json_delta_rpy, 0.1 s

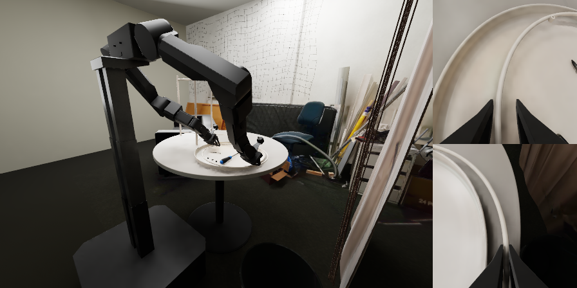R 353 -489 41, 68 -19 -70, -27 -96 -1, 6. L 459 -112 35, 64 -33 -70, -24 -94 23, 27. Camera -384 -854 409, 71 63 -31, 67 -75 0

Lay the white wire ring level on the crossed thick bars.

{"right": {"grip": 0.00}, "left": {"position": {"x": -0.4, "y": -0.1, "z": -1.0}, "grip": 0.28}}
